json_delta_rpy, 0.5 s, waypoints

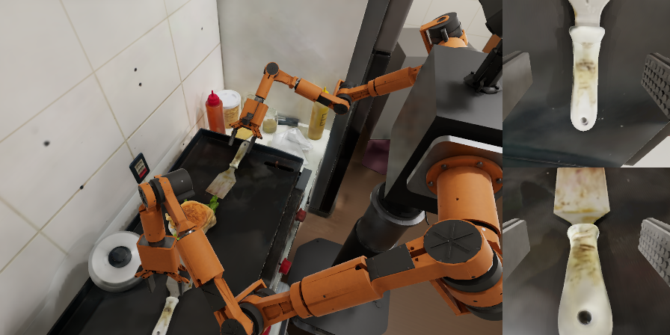R 572 -71 257, 13 77 -63, 98 -18 -1, 71. L 545 484 276, -6 27 -96, -97 -25 -1, 71. Camera 253 632 1072, 23 -60 -77, -94 -35 0

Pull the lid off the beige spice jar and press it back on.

{"right": {"position": {"x": -1.8, "y": -73.2, "z": 9.7}, "rotation": {"roll": -7.3, "pitch": 7.4, "yaw": -29.6}, "grip": 0.99}, "left": {"rotation": {"roll": 0.2, "pitch": -0.2, "yaw": 0.3}, "grip": 1.00}}
